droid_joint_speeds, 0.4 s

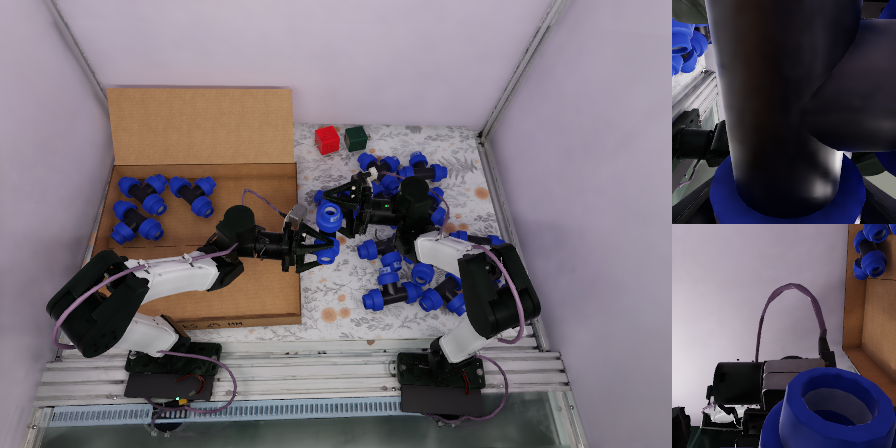R joints 23 91 42 48 -66 90, 285 -18 241, 2 100 -2, -2 -1 -100, 92. L joints -40 79 29 48 52 -93, 187 -19 234, -2 -100 -2, 8 -2 100, 55. Camera -182 3 989, 50 -5 -87, 3 -100 7

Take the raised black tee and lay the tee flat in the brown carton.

[-0.21, -0.06, -0.07, -0.04, -0.21, -0.05, 0.00, 0.17, -0.14, -0.09, -0.08, 0.16, 0.03, 0.57]
